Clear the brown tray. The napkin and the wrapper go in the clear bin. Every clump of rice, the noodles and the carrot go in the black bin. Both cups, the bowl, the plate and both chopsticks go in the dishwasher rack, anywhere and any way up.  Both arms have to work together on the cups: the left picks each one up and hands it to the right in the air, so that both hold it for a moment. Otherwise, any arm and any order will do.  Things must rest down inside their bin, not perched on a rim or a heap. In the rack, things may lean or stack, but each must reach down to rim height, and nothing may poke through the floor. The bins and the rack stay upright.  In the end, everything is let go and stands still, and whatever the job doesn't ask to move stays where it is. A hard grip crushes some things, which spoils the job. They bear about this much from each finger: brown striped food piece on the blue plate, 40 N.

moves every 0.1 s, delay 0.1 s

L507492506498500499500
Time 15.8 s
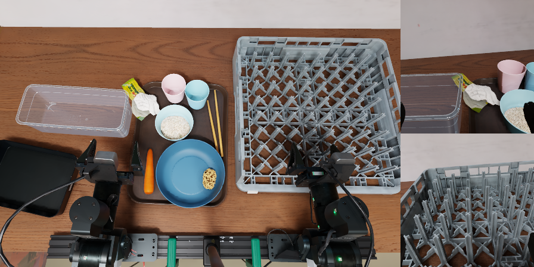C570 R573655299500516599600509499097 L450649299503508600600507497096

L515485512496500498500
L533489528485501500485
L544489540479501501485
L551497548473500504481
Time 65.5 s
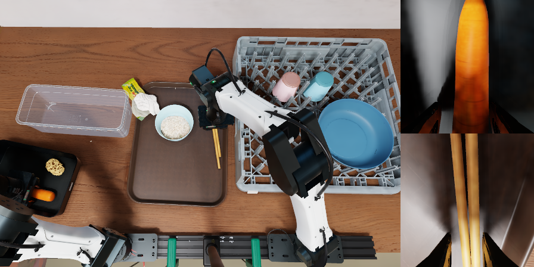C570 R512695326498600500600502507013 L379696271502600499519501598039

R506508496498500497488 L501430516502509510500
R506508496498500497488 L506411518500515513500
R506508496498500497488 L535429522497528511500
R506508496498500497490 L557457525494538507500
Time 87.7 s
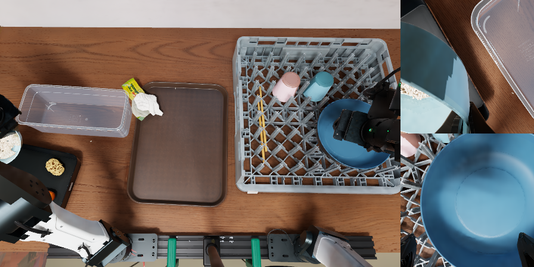C570 R594646306512591540595500469080 L374656310487599508560501580004

L427497533514478498497
L451507523519484503497
L475515511524490508497
L506506495531497514497
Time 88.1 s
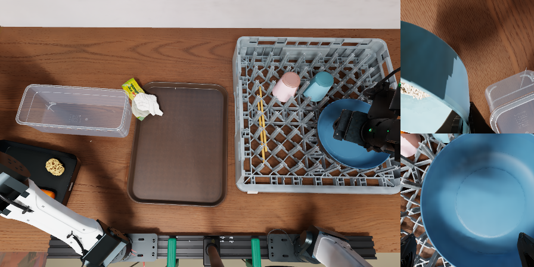C570 R594646306512591540595500469080 L352666318479596520543490590004

L521486486538501522497
L525473483540503526497
L527479481538505524497
L527493483531506519497
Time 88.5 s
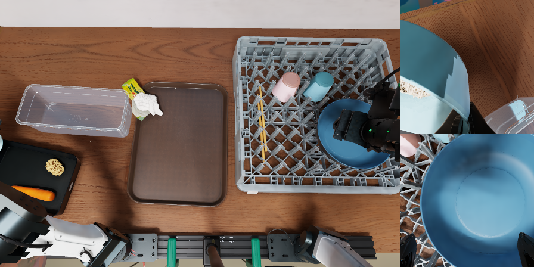C570 R594646306512591540595500469080 L354664313449566556548469582004

L527501485526506514497
L524506489522506511497
L521509491520506510497
L518506491519506511497
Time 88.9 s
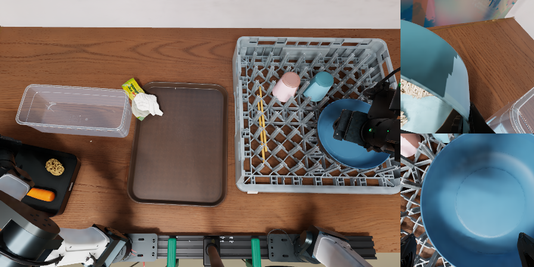C570 R594646306512591540595500469080 L360667307439537570557458571004

L518509491518506509497
L518507492516506508497
L516505494514506507497
L512505498507506504497
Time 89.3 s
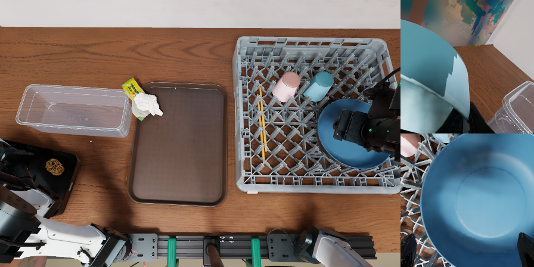C570 R594646306512591540595500469080 L364668303436511576565454561004

L508505501501506502497
L505498504500505503497
L504494504500505504497
L504495504500504503497
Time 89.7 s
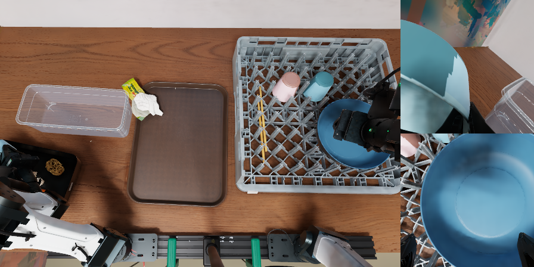C570 R594646306512591540595500469080 L365670302437511577565453560004

L504495504500504503497
L504495504500504503497
L504495504500504503497
L504495504500504503497
L504495504500504503497
L503496503500504502497
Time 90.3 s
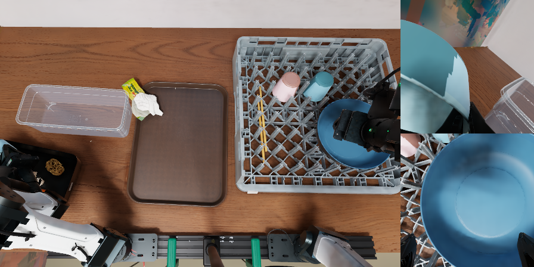C570 R594646306512591540595500469080 L365670302438510578566453559004

L502497502500503502497
L501497501
L500497501
L499498500
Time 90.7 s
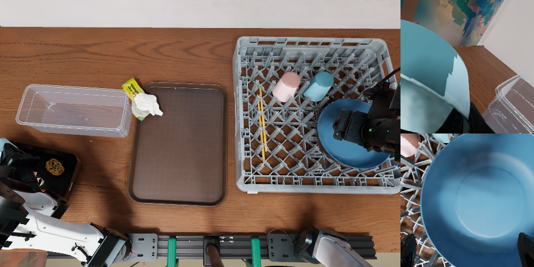C570 R594646306512591540595500469080 L366669303440510579567453557004

L499498500
L499498500
L499498500
L499498500
L499498500
L499498500
L499498500
L499498500
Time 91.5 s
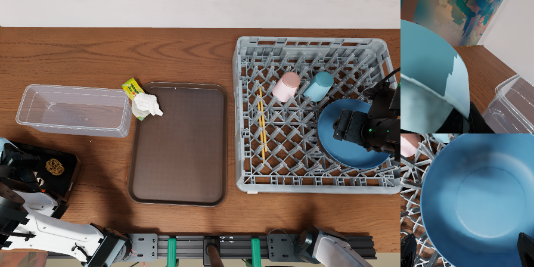C570 R594646306512591540595500469080 L366669303440510579568454557004

L499498500
L499498500
hold
L499498501
L493481509496499499497
L486464517492498498497
L480437525481498494497
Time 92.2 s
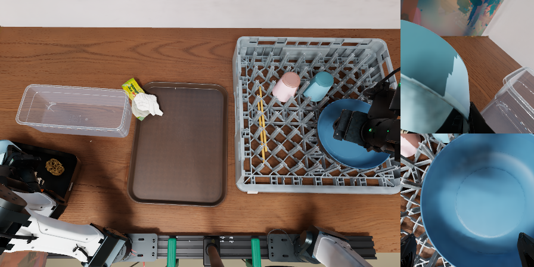C570 R594646306512591540595500469080 L365672303442524578562452562004

L478425530472499488497
L497415524473504497497
L512411517479510508497
L548448506481522512497
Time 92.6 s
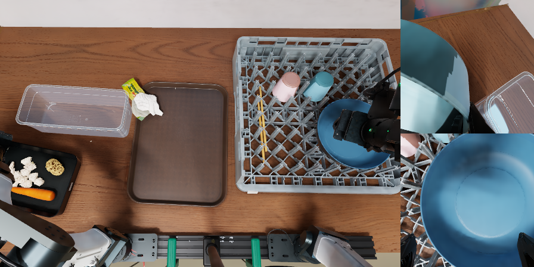C570 R594646306512591540595500469080 L365654309454560566556463574004

L574478501482531514497
L583494498480535517497
L584501494478536518497
L581502492479536520497
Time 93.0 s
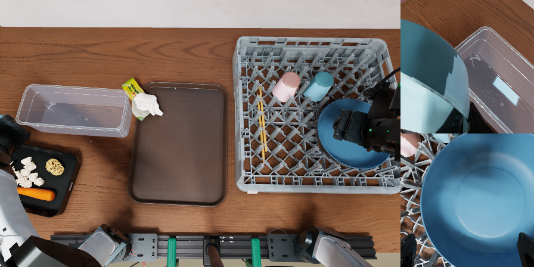C570 R594646306512591540595500469080 L391649309470570565582484555004

L579501491480536521497
L578493494483537523497
L575486497486536524497
L574493498485536523497
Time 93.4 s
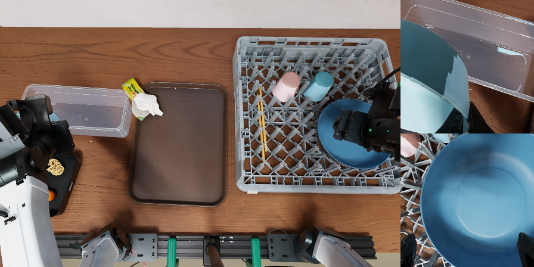C570 R594646306512591540595500469080 L421650307485579559599507514004

L573498499484536523497
L572496499486536524497
L572494499489535525497
L573491499492535525497
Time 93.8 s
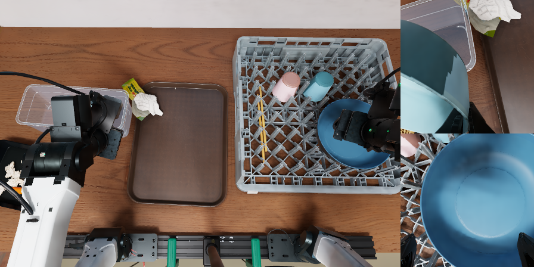C570 R594646306512591540595500469080 L451652305495588547590524464004

L573489499494535525497
L574489500497535525497
L575489501499536525497
L577490500501537525498
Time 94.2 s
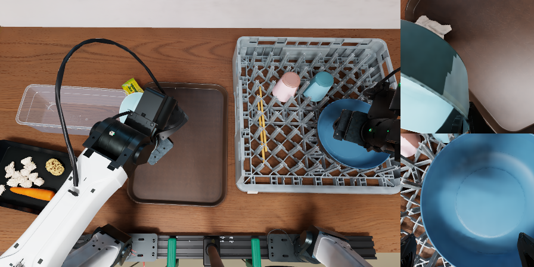C570 R594646306512591540595500469080 L479652303494592540556536426004

L577490500502538524498
L579490499503540524498
L579490498504541524498
L581491498505542524498
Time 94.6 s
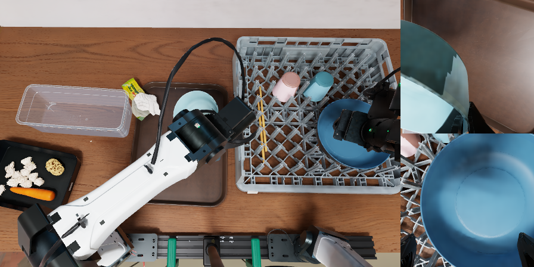C570 R594646306512591540595500469080 L507651302490591540508541409003

L581492497506543524498
L577500497504543525498
L573509497502542527498
L553524496497532524498
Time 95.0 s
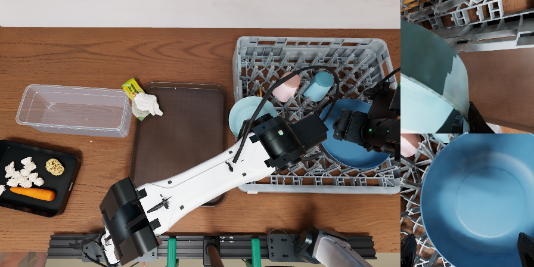C570 R594646306512591540595500469080 L534653300488589544458536417003

L536536494493523521498
L513525499496512512498
L503510503500505503498
L499507502500502502498
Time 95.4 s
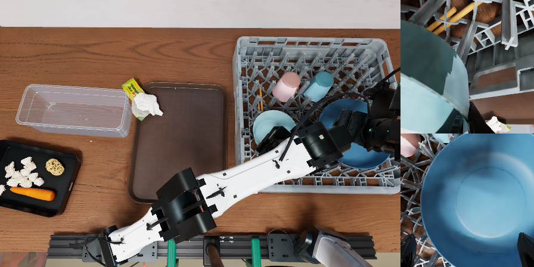C570 R594646306512591540595500469080 L542664300482589541439522424003

L495514498499501505498
L496510498500500504498
L496509498500500504498
L496507498500499504498
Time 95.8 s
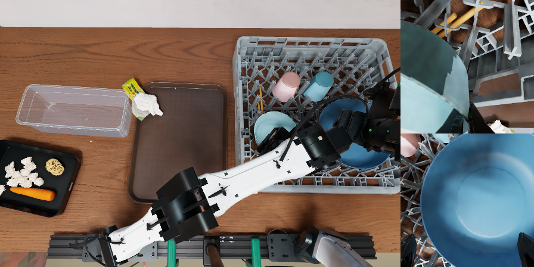C570 R594646306512591540595500469080 L542665300481589541437521425003

L496507498500499504498
L497507499500500503498
L497507499500500503498
L496507498500500504498
L496507498500499504498
L496507498500499504498
L496507498500499503498
L497507499500500503498
L496507498500500504498
L496507498500499504498
L496507498500499503498
L496507499500499503498
L496507498500499504498
L496507498500499504498
L496507499500499503498
L497507499500500503498
L496507498500500504498
L496507498500499504498
L496507498500499503498
L497507498500499503498
L496507498500499504498
L496507498500500504498
L498504499500500503524
L498502499501500502524
L501479494505499497515
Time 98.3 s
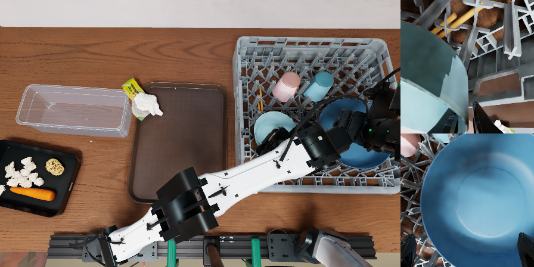C570 R594646306512591540595500469080 L542665300481589541437521425026

L504457489510498492500
L490445489509485485500
L478434490509473477500
L461445507507458473506
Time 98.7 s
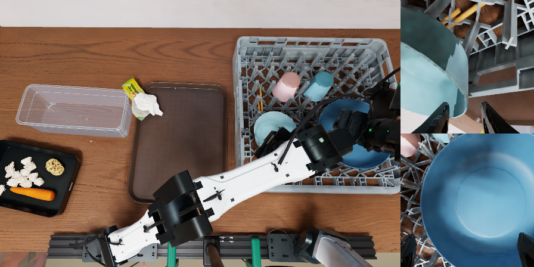C570 R594646306512591540595500469080 L540655298486589544447531421026

L449467521504448474506
L438489534500440477506
L437500535499438478500
L442499529499438478506
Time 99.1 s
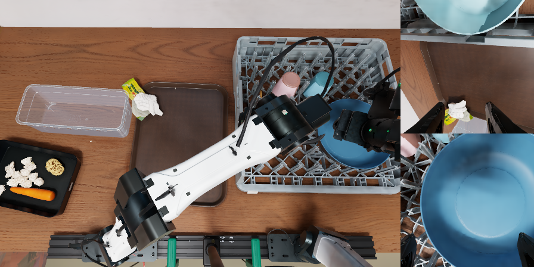C570 R594646306512591540595500469080 L522649309483591538503539408034

L444494525501439477500
L446492522502438477505
L447493519502438478500
L449493518503438479505
